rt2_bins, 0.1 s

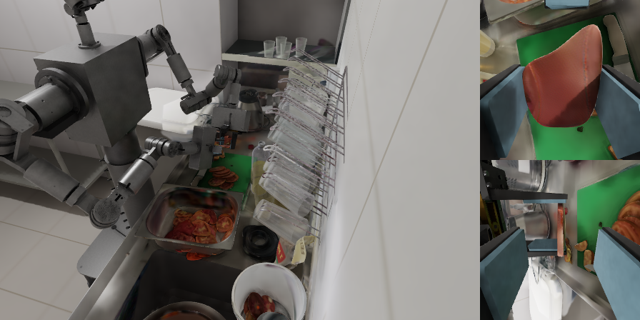R 396 70 217, 24 83 -51, -1 -52 -85, 46. L 413 124 193, 0 -53 -85, -97 20 -13, 45. Camera 726 -793 888, -21 75 -63, 96 27 0

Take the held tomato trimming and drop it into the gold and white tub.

0 128 128 128 128 128 128 113 125 119 133 130 130 128 156
